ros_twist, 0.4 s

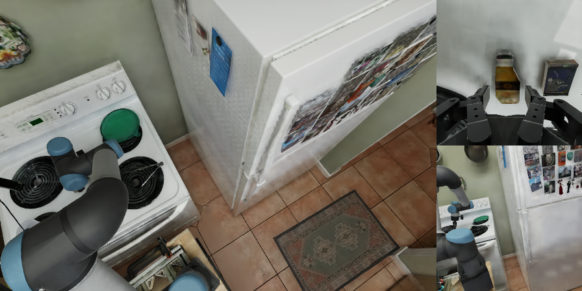R -71 663 26, -34 2 -94, -5 -100 0, 49. Camera 152 13 1058, 30 28 -91, 67 -74 0

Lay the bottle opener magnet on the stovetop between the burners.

twist: {linear: {x: 0.041, y: -0.013, z: 0.109}, angular: {x: -0.01, y: 0.00, z: 0.00}}
gripper: {position: 0.061}
